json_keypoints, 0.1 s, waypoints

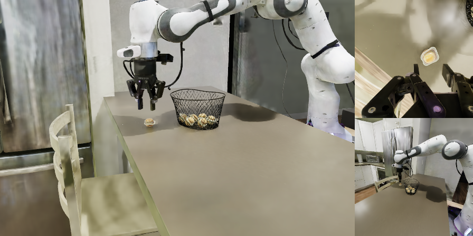R 704 -51 74, 0 0 -100, -73 68 0, 45. Camera 924 1014 334, -29 -92 -27, -95 30 -1
{"arm": {"points": [703.8, -51.0, 194.2, 727.1, -72.7, 74.1, 679.9, -28.8, 74.3]}}

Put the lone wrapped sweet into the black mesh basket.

{"arm": {"points": [698.7, -54.3, 179.5, 722.2, -76.1, 59.3, 674.1, -31.7, 59.7]}}
